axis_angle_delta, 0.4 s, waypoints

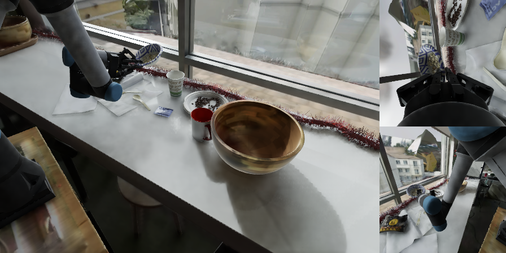R 585 276 161, 93 -12 -35, -35 5 -94, 11. Camera 137 -539 587, 52 53 -67, 73 -68 2

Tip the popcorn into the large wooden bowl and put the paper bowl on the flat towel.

position: -0.1 -10.6 2.9; rotation: 0.02 -0.08 -1.00 5.8; gripper: 1.1
